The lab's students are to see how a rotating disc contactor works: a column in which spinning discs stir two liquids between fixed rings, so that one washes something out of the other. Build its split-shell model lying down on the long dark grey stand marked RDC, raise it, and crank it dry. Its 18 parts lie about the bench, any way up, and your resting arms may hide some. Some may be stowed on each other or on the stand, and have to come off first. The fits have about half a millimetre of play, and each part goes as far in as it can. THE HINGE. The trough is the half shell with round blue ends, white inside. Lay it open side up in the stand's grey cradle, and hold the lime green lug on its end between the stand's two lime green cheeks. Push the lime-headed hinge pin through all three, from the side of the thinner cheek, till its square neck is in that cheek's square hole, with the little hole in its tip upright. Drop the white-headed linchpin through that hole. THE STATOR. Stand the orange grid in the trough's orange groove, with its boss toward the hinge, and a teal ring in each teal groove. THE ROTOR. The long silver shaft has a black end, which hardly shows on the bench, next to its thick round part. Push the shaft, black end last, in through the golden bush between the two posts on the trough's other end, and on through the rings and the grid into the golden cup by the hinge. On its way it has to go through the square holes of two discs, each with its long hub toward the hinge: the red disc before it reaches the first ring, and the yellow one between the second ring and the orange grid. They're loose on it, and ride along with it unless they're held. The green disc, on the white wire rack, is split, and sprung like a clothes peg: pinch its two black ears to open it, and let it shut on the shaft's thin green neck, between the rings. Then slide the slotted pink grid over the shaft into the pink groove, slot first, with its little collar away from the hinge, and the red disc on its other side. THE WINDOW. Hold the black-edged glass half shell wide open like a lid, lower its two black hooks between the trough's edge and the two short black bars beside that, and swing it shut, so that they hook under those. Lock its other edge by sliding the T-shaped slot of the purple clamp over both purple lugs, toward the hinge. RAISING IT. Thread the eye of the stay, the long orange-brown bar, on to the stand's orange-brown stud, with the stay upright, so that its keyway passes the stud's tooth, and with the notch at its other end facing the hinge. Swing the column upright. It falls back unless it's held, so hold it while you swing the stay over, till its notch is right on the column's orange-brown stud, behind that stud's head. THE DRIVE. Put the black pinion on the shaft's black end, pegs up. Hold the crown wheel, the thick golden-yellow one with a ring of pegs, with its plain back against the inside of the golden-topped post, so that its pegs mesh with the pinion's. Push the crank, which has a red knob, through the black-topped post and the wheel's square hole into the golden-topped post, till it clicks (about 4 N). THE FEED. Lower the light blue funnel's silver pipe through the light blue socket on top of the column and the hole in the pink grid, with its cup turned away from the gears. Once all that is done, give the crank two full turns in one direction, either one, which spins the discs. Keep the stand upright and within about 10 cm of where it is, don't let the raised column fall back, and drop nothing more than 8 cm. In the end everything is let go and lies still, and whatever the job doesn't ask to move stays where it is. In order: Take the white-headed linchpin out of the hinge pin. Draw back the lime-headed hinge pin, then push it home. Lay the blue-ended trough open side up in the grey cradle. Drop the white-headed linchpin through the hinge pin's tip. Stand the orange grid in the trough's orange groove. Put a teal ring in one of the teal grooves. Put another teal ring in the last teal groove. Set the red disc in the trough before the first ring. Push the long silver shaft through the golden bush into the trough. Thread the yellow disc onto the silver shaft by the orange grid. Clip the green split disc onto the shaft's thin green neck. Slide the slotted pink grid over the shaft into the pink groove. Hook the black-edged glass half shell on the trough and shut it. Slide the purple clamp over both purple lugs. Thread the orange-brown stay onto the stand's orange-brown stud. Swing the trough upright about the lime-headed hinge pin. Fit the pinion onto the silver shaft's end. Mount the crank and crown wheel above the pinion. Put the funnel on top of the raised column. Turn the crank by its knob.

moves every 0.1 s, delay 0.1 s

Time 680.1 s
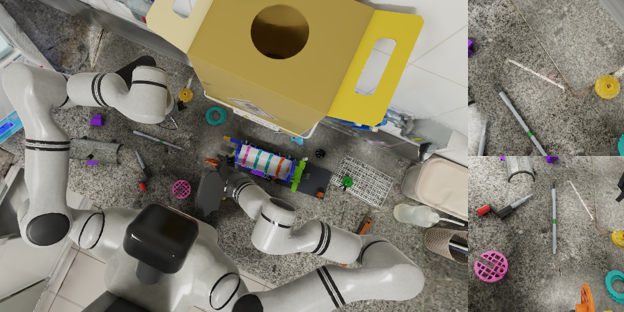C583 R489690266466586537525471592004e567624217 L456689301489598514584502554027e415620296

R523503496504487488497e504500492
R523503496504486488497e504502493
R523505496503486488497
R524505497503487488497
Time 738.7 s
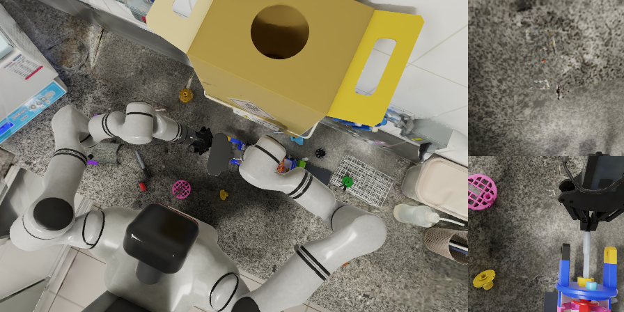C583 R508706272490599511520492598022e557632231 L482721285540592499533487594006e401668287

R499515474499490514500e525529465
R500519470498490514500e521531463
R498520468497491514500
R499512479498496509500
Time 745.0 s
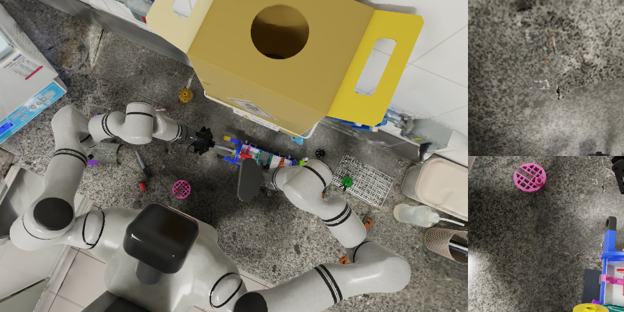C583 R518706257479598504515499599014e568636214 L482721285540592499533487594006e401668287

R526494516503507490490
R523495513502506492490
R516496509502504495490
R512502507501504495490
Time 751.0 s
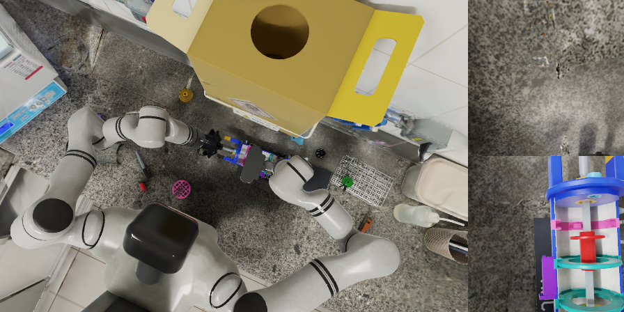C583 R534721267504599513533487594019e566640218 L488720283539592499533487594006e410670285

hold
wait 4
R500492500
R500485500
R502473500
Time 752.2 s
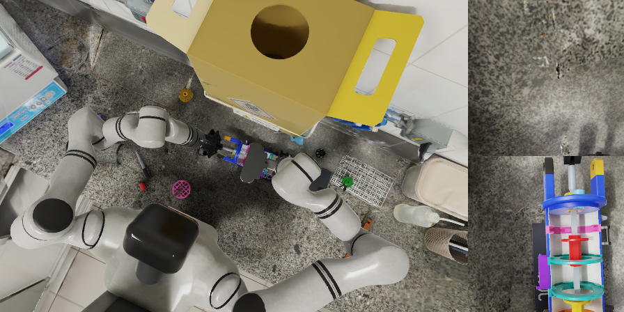C583 R534710267504599513532487594023e566633218 L488720283539592499533487594006e410670285

hold
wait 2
R499494500500492498478
R497488500499484497478
R493487502499482497489
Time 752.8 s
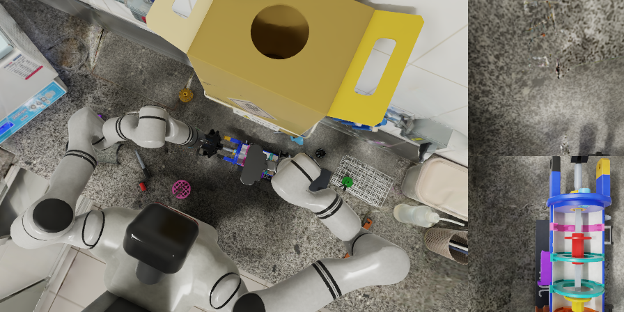C583 R534708267504599512524487596006e566632219 L488720283539592499533487594006e410670285

R492490503499482497500
R491494503499482497500
R490496503499482497500
R489498502499481496500 Le502505496
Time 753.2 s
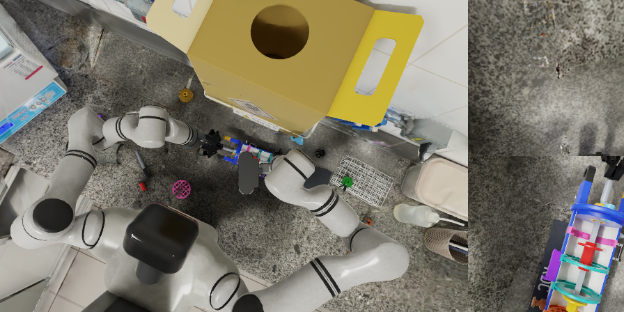C583 R531705268506599512497488599000e564630222 L488720283539592499533487594006e410670285

R488499502499481496500 Le503505496
R488500503498481497500
R489500503498481497500
R489501503498482497500
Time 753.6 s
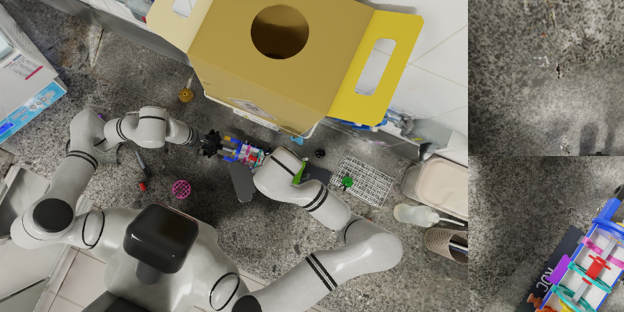C583 R527704269507599512468491594000e561629226 L488720283539592499533487594006e411671285

R488501502498482497500
R489502503498482497500
R489503503498481496500e490507511
R489503503498481496500e490507511
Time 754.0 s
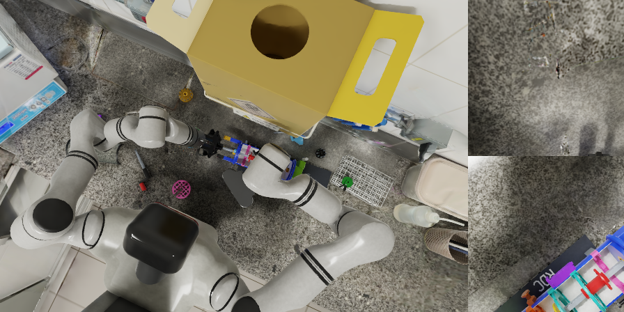C583 R522705269509599511443496582000e558629230 L488720283539592499533487594006e411671285

R488503503498481497500
R490504504498482497500
R490506503498482497500 Le502505496
R490507503498481497500 Le503505496
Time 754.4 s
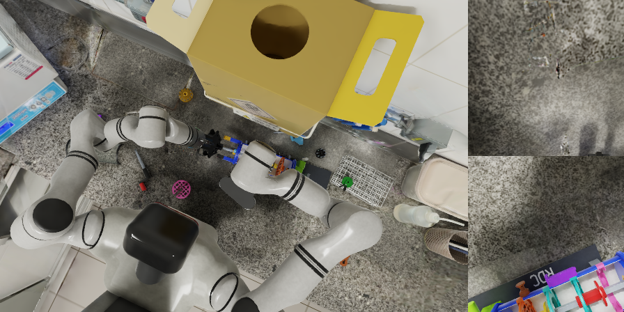C583 R518706271511599511423502563000e554631234 L488720283539592499533487594006e411672284

R491508503498481497500 L500501498
R493510504498484498500
R495511503498486498500
R498513503499491498500
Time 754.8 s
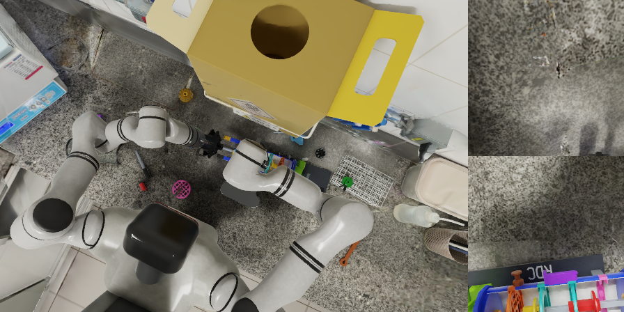C583 R516710272512599511409507541000e551632237 L488720283539592499533487594006e412673284

R499513502500495499500
R500511501
R500509500
R500508501
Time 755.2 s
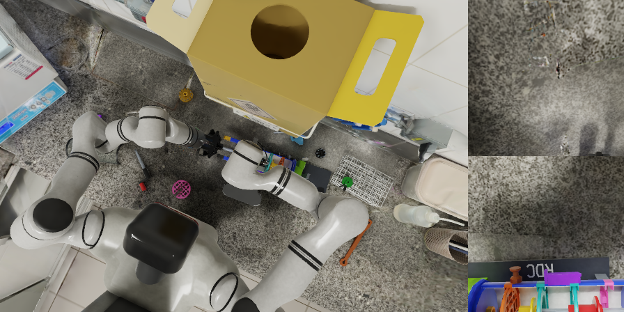C583 R516714272513599511407508535000e551634237 L488720283539592499533487594006e412673283

R500507501
R500506501
R500506500
R500506500
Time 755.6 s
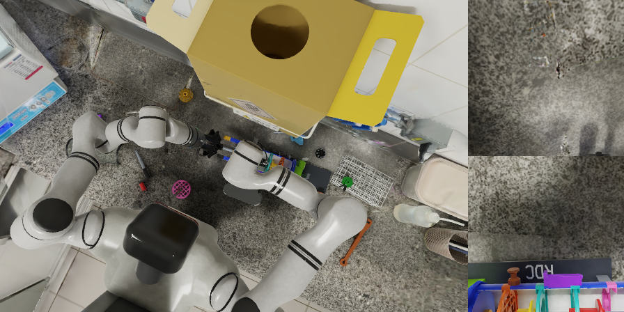C583 R516717273513599511407508535000e551636237 L488720283539592499533487594006e412673283

R500505500
R499502501 L500500500497500501494
L500500500493500502494
L500500500492500503494
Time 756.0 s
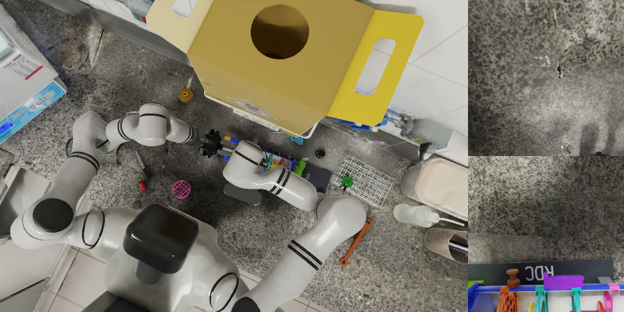C583 R516718273513599511407508535000e551637237 L488721283539592496533491594006e412672284

L500499500492500503494
L500499501495500502494
hold
hold
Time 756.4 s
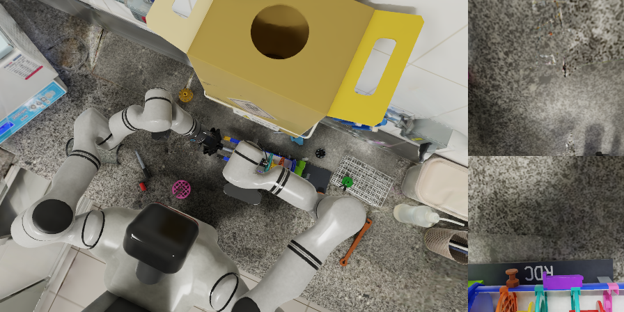C583 R516718273513599511407508535000e551637237 L488721283536593487533500594006e414670285

hold
hold
L503500500
L506500499
L509500497
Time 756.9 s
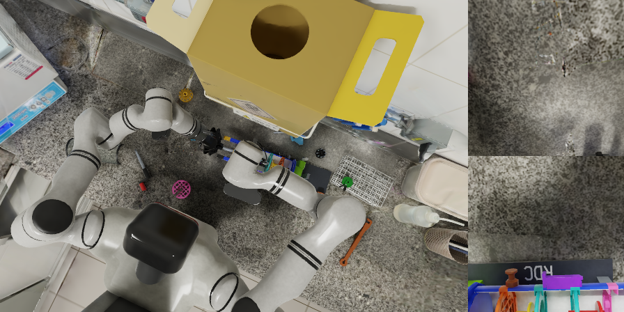C583 R516718273513599511407508535000e551637237 L489720283535593487533500594006e415670285

L510500497
L510500497
L512500496
L513500496
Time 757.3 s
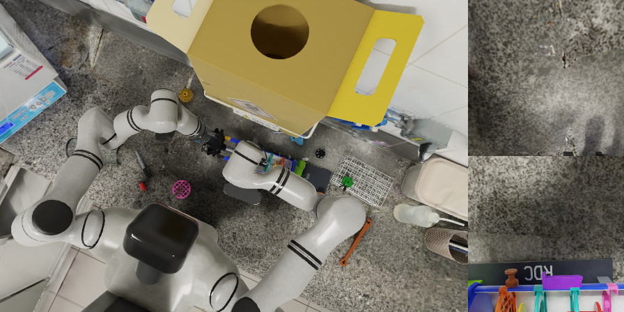C583 R516718273513599511407508535000e551637237 L492720282535593487533500594006e417669285

L509500497
L506500498
L505500498
L506500498
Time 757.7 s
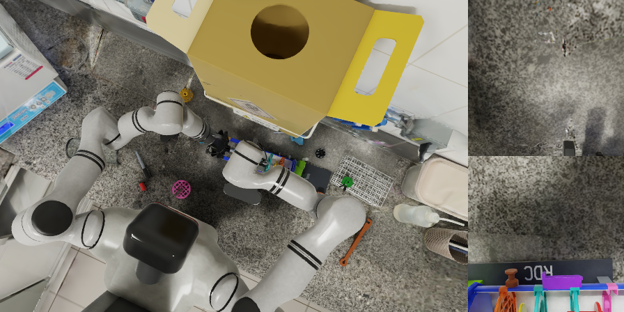C583 R516718273513599511407508535000e551637237 L494720281535593487533500594006e420669285

L506500498
L506500498
L506500498
L505500498
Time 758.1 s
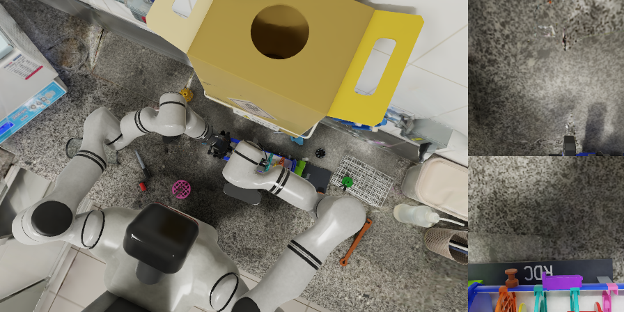C583 R516718273513599511407508535000e551637237 L496721280535593487533500594006e421669285

L503500499
L503500499
L502500499
L502500499
L502500499
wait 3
L501500500500500500514
L501500500500500500506
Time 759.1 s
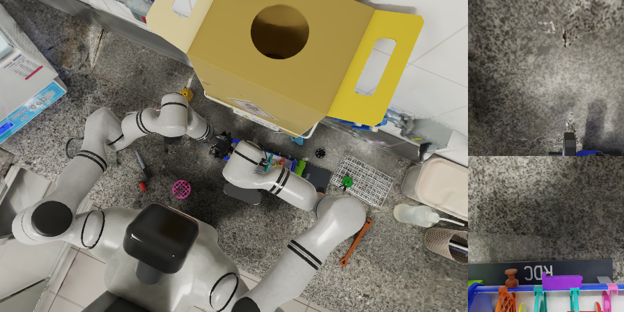C583 R516718273513599511407508535000e551637237 L497721280535593487533500594007e422669285

hold
hold
hold
hold
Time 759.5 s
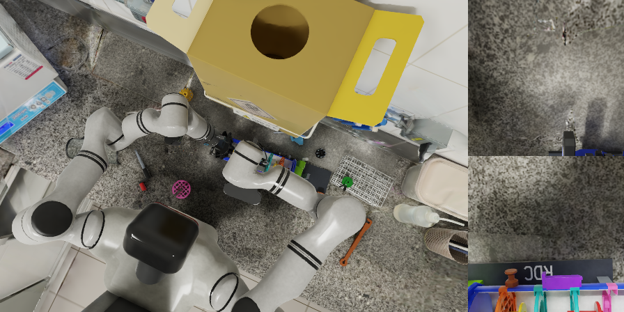C583 R516718273513599511407508535000e551637237 L497721280536593487533500594012e422668285

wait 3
L497493501
L495487502
L491479505
L489473505
R499491499 L492483504
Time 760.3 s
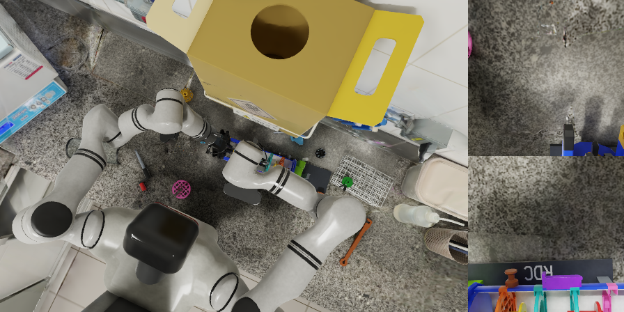C583 R516718273513599511407508535000e551636237 L495714280536593487533501594012e422666286

R498482497 L497496503
R498473498501497502500
R498469497501494503500
R503474498503489503500 L497492501503508499500
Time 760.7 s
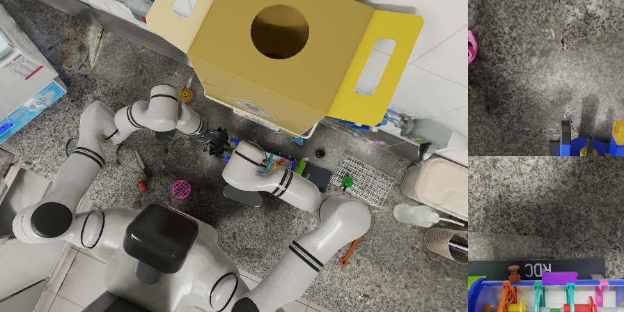C583 R515710272510599512405506531000e552633236 L494711281535593487533500594012e422664288

R507480499505484504500 L496484501506515498500
R515485498506484503500 L496487499507517499500
R518486498507484502500 L495494496506518500500
R521488497507483500500 L491499491505518502500
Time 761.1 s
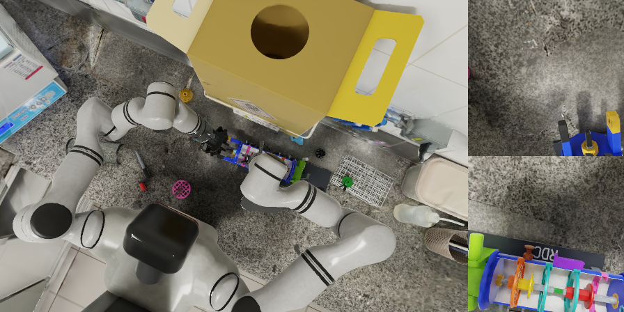C583 R517702272502598520400501507000e560629227 L493707280534593487553493585012e422661290

R523490497507484499500 L488501489504518503500
R523491496507485497500e519504466 L485502486502519503500
R524492495507485496500e517505465 L482503485501518504500
R525495493507484495500 L478503482500518505500e495490505
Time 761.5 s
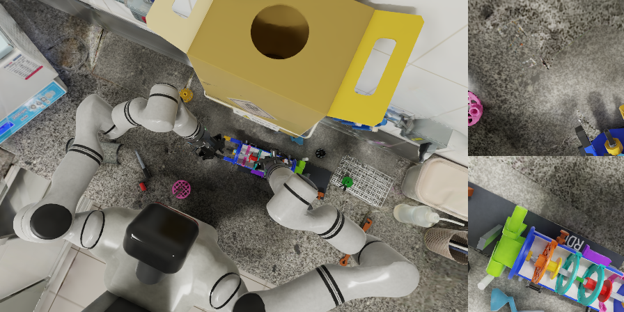C583 R526698271498595531402504481000e568630214 L487707275527595482574492567012e422658290

R526496493507485494500 L476503481498519505500e494489506
R524497492507486493500 L474502482498517503500
R523497492506487493500 L471503480498516503500
R516499494503492495500 L479503486499511503500
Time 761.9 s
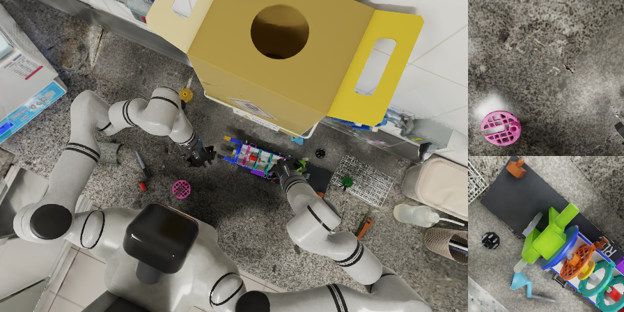C583 R535696268498592540411516458000e573631199 L477709266515595475589498545012e420656292

R514500494503493496500 L480503487499510502500e488494505
R514499494504489494500 L474503482499513501500e482494505
R517500492504491494500 L474502484499511500500
R515500493504491495500 L474504483499511500500
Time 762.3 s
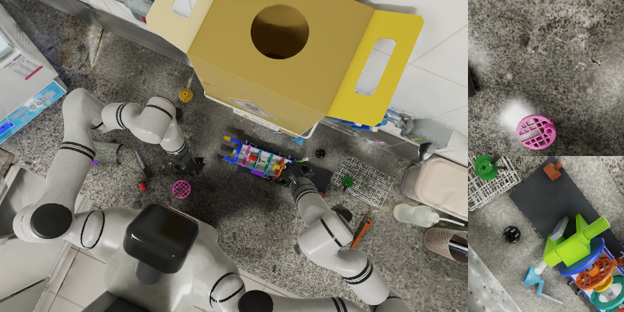C583 R540696266499590545419525446000e574631189 L467710259508595471596500528012e416655293

R515502492503491495500 L471506481498512500500
R514502491503491494500 L469507480498513500500e481499502
R508501494502495496500 L481505489499507501500e486493504
R509502493502494496500 L485508490499507500500
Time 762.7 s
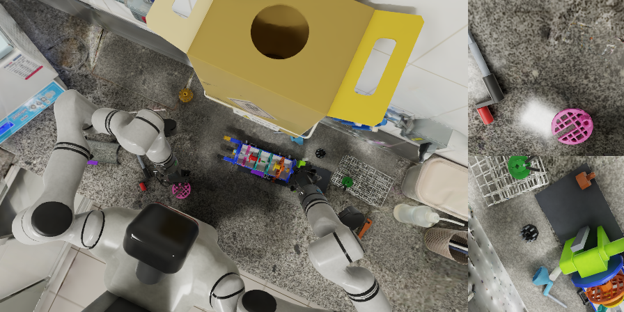C583 R545696263499587549430534438000e574632178 L456712252503595468599501512012e410657293

R512502492503489494500 L481514484498512499500
R513504490502491495500 L480515482498512500500
R513504489504490494500e490513469 L490508490499505500500
R516505488506487493500e485517462 L498502496
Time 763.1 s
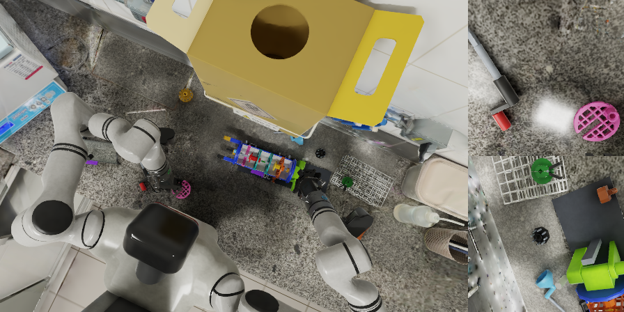C583 R550697261499585553444543429000e571634169 L449717246498594466600501498012e406659292

R515508485507487492500 Le497494503
R514508485507488492500 Le498493503
R512508485508488491500
R512508486509490491500
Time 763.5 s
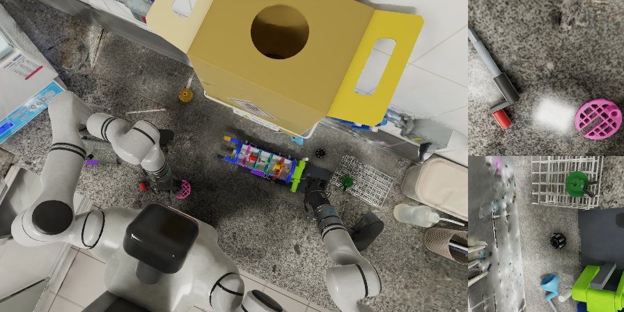C583 R556699256498579561468557425000e564641153 L449717246499594465600501498012e406658292

R511509486510492490500
R510508487510492489500
R509507487510494488500
R509507488510496487500
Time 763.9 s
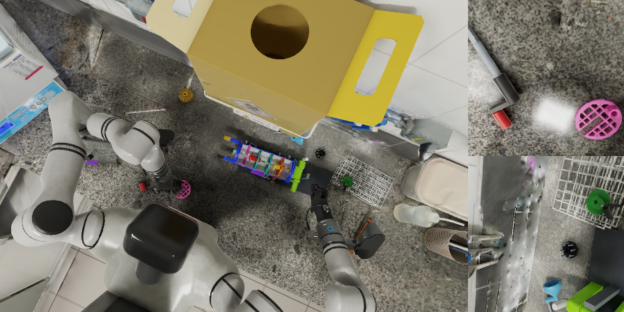C583 R560702251501570572493572431000e549650140 L449717246499594466600501498012e406659292

R508507488509497485500
R507507488508497485500
R507508488506499484500
R507508488506501484500
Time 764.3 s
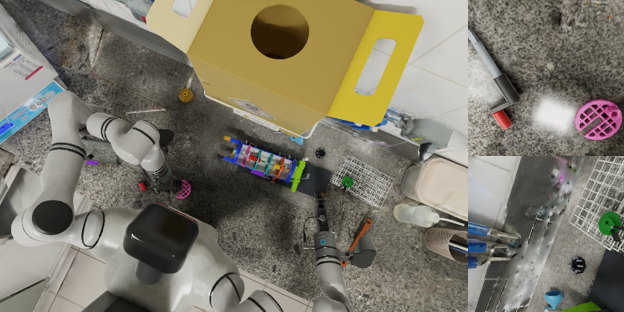C583 R564705246511559580516578440000e531657132 L449717246499594466600501498012e405658292

R506507488504501483500
R508508488503503483500
R507508488501502481500e454513505
R507509488500503483500
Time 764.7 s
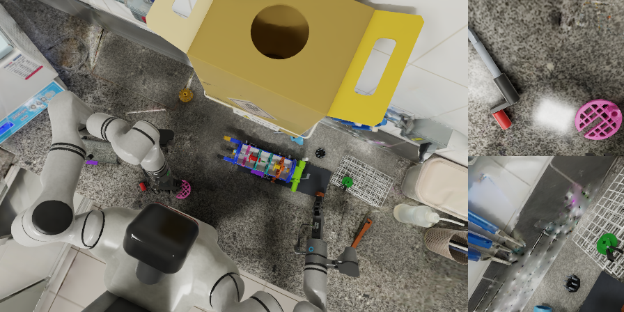C583 R566708242526550583539573444000e513662131 L449717246499594466600501498012e406658292

R507509488498504483500
R507509488497504482500
R507508488497503482500
R507510488497504483500
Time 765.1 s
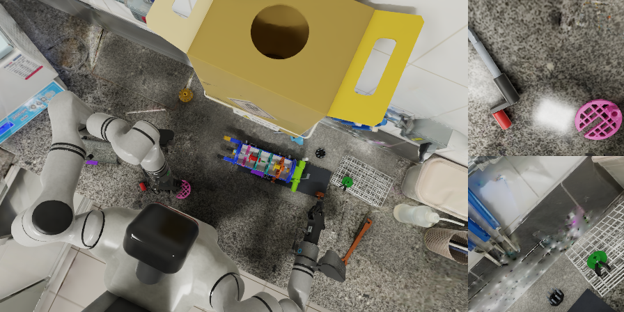C583 R569712237541543580557557440000e497665134 L449717246499594466600501498012e406658292

R506510489496503483500
R506509490497503484500
R506507492498502484500
R506505494499503485500e468518538
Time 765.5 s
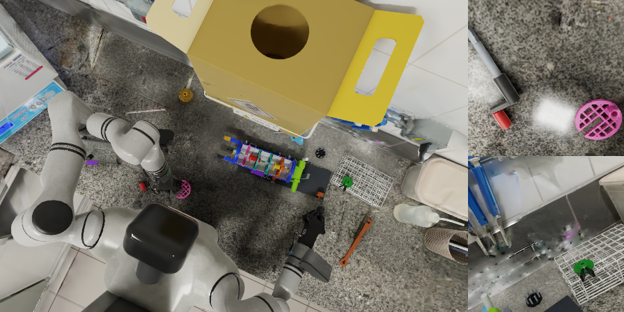C583 R571717233553536577570533436000e485669142 L449717246499594466600501498012e406658292

R504502497500503492500e485508520
R504502499500502492500
R504503499498500487500
R504503500500501490500
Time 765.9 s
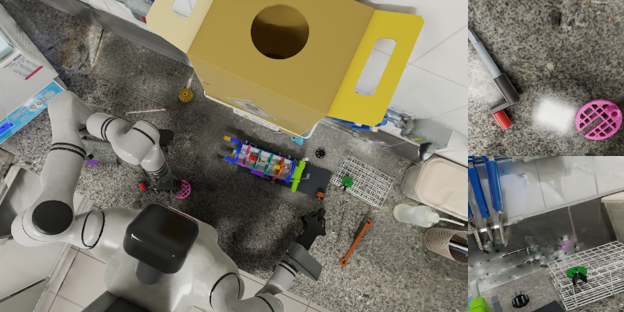C583 R573719232560528575573517434000e477673151 L449717246499594466600501498012e406658292

R504501501500501492500
R504501503500501492500
R504500503500501491500
R504500503500501492500
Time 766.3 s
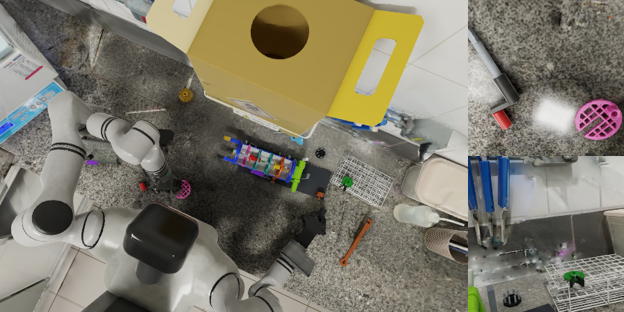C583 R574720232565521573575504433000e479675152 L449717246499594466600501498012e406658292

R502499502501500496500
R500498502
R501499500
hold
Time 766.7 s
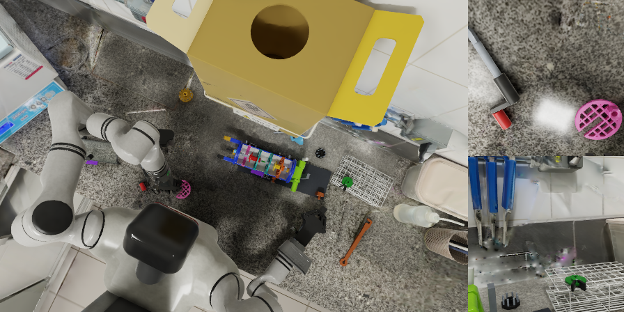C583 R575720233566517574575500433000e480676152 L449717246499594466600501498012e406658292

R501499498
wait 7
R508497509500500500539
R516494517500500500539
R519493523500499500529
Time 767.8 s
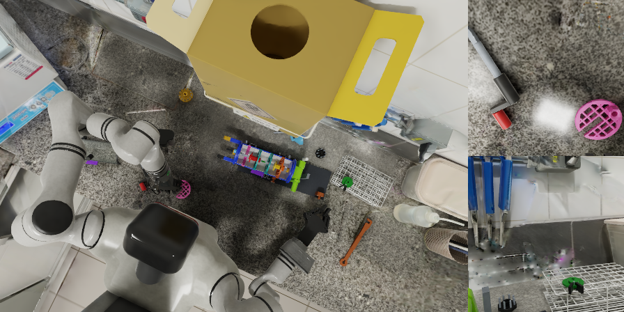C583 R577719235566517573574500433019e482677152 L449717246499594466600501498012e406658292

R519496522499499500510
R511497515
R509500513
R511502513
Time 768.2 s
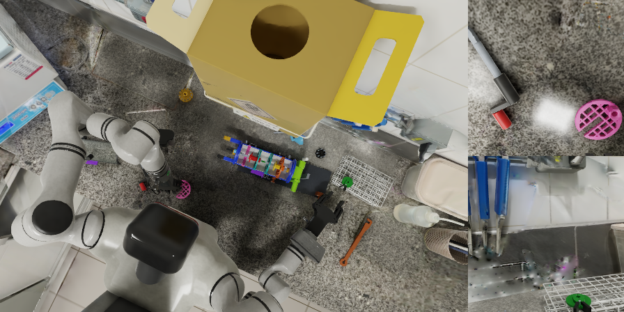C583 R584717242566517574575500433038e489681152 L449717246499594466600501498012e406658292

R510502514
R505502509
R504503507
R506503506e510503500
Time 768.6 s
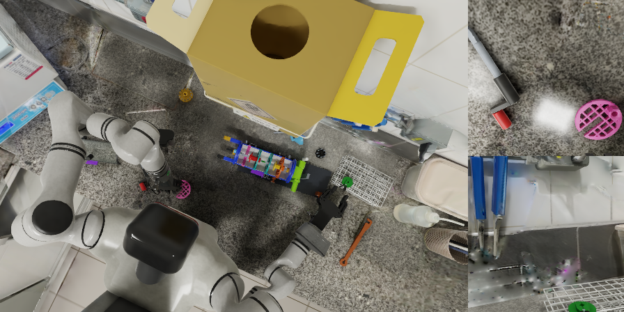C583 R587718246565517574575500434038e493684154 L449717246499594466600501498012e406658292

R505503507e510503500
R503503507
R501503505
R502502504
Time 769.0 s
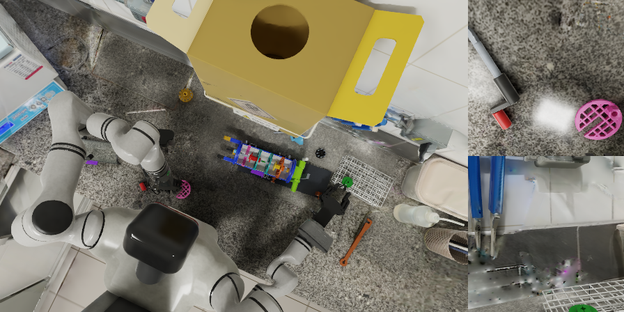C583 R589718248565517574575500434038e496685154 L449717246499594466600501498012e406658292

R503502503
R503502505
R503503504
R502502503
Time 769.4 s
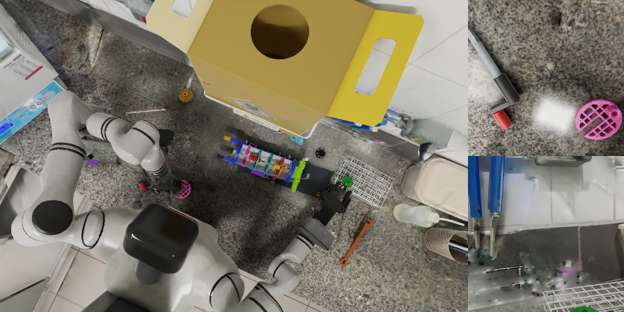C583 R590718249565517574575500434038e497686155 L449717246499594466600501498012e406658292

R501502501
R500502500
hold
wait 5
R500500500500500500462
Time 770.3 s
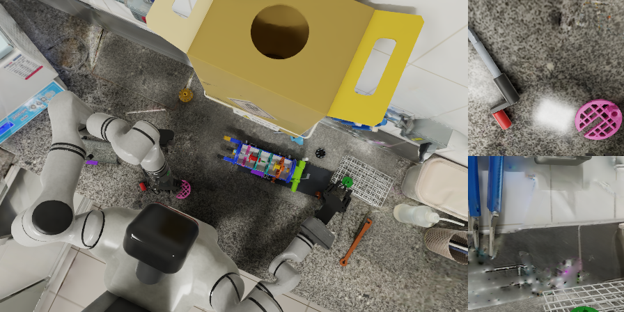C583 R591719250565517574575500434038e498686155 L449717246499594466600501498012e406658292

R500500500500500500462
R500500500500500500475
R500500500500500500493
R500500500500500500493
